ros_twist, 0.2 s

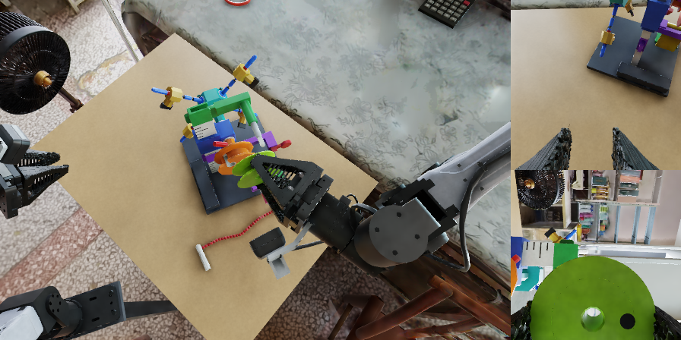R 70 -35 295, 83 56 0, -1 3 100, 65. L 210 270 240, 34 -72 -61, -90 -43 0, 29. Camera -83 15 709, 36 -10 -93, -32 -95 -2

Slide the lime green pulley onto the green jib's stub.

right_twist: {linear: {x: 0.010, y: -0.024, z: -0.068}, angular: {x: -0.04, y: -0.01, z: 0.01}}
right_gripper: {position: 0.059}
left_twist: {linear: {x: 0.000, y: 0.000, z: 0.000}, angular: {x: 0.00, y: 0.00, z: 0.00}}
left_gripper: {position: 0.029}
